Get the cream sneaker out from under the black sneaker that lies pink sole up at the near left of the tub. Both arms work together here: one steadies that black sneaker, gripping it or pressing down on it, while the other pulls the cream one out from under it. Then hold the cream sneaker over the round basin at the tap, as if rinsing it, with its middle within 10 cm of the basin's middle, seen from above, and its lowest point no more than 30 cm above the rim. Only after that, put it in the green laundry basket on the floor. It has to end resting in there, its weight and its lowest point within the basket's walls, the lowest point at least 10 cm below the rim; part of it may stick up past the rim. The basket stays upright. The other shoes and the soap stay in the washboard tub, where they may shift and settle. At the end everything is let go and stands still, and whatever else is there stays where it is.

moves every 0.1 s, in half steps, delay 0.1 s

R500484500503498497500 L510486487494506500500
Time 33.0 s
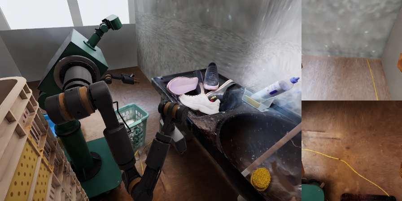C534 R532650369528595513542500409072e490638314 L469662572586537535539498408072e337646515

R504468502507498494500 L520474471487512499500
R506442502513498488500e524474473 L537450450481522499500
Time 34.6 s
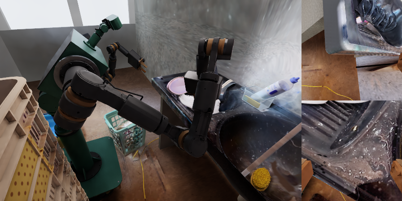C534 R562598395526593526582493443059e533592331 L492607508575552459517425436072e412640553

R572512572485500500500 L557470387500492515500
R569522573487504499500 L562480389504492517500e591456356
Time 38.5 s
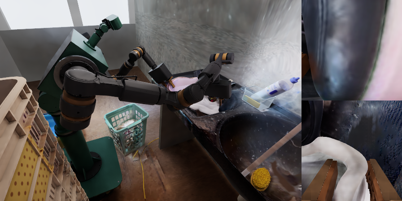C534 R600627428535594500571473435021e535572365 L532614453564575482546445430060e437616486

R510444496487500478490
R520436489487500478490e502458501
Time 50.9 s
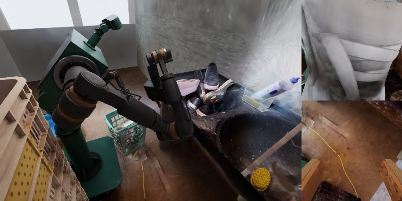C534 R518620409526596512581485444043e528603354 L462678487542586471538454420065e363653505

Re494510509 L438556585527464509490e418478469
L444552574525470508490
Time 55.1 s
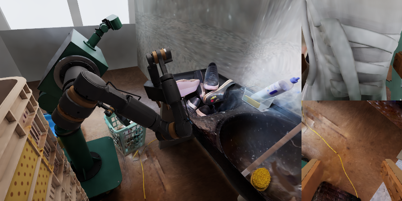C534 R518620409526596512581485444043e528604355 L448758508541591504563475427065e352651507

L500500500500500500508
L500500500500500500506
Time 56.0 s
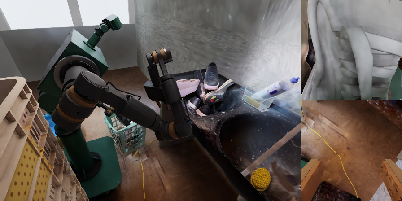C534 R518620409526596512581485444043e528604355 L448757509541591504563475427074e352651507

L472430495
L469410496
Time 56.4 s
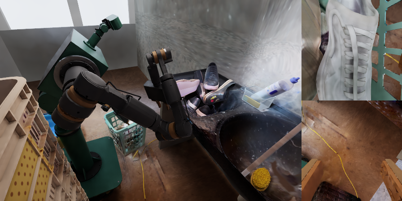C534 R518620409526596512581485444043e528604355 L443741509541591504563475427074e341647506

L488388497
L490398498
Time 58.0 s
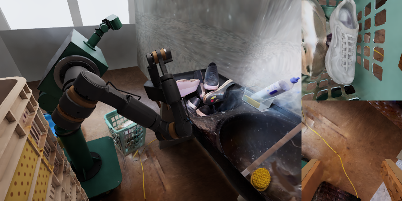C534 R518620409526596512581485444043e528604355 L440713509541591504563475427074e333643502

hold
hold
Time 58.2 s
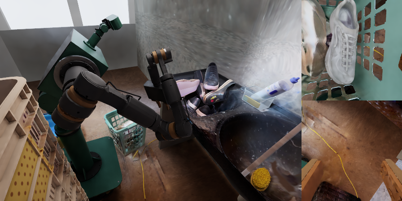C534 R518620409526596512581485444043e528604355 L440713509541591504563475427074e333643502

done
